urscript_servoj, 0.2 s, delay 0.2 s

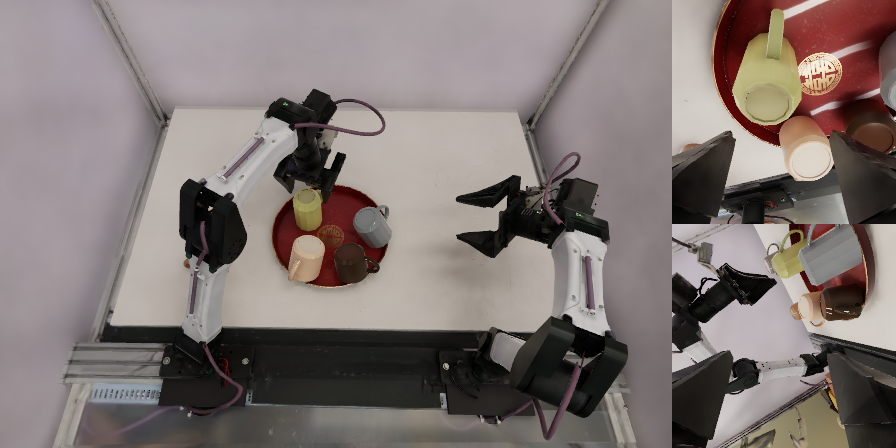R joints -22 66 53 -49 -59 46, 252 -237 233, 55 71 -45, -47 -18 -87, 86. L joints -30 122 120 -74 0 -11, 365 92 153, 17 -10 -98, -32 -94 4, 86. Camera -181 16 939, 50 1 -86, 2 -100 0
servoj([-0.3875, 1.1446, 0.9227, -0.8627, -1.0284, 0.8104]) # right
rq_move(0) # right
servoj([-0.5268, 2.1241, 2.0925, -1.2926, -0.0018, -0.1861]) # left
rq_move(3) # left

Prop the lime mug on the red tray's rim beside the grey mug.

servoj([-0.5137, 2.1371, 2.0707, -1.2782, -0.0437, -0.2173]) # left
rq_move(0) # left
